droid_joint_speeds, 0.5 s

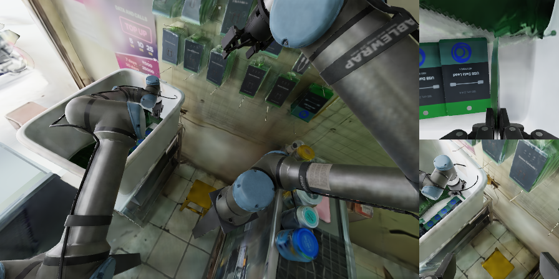R joints -72 -54 -110 -79 84 15, 370 -353 435, 48 3 -88, 2 -100 -2, 88. L joints -111 -170 -39 -61 89 293, 755 -133 -208, 2 -1 -100, 72 -70 2, 9. Camera -59 -40 663, 49 -36 -80, -37 -91 19

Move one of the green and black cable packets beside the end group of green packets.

[0.00, 0.00, 0.00, 0.00, 0.00, 0.00, 0.00, 0.00, 0.06, -0.02, -0.07, 0.01, 0.04, 1.00]
